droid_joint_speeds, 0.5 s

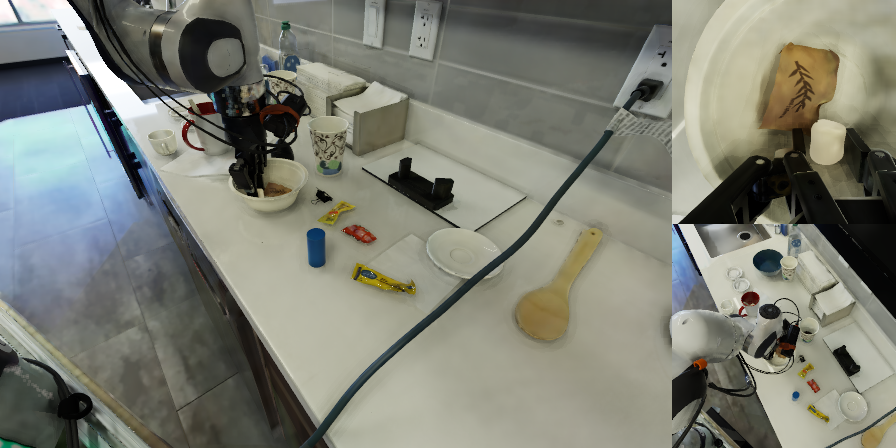R joints -12 12 14 -142 -7 152 -104, 474 27 20, -1 0 -100, -92 -38 1, 30. Camera 80 -399 393, 66 40 -64, 51 -86 0

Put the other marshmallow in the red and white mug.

[0.00, 0.01, 0.00, 0.01, 0.00, 0.01, 0.00, 0.79]
